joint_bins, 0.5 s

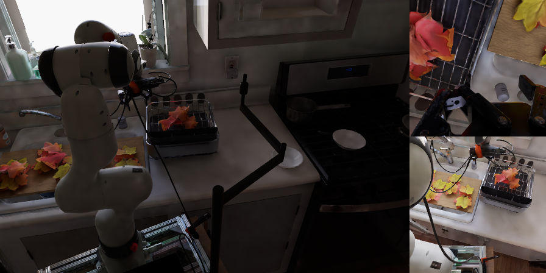R joints -13 6 -10 -119 2 131 -24, 542 -235 196, 8 -4 -100, -2 100 -4, 76. Camera -635 10 936, 71 -35 -61, -44 -90 1

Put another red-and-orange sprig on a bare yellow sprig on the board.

122 147 113 146 90 148 129 224
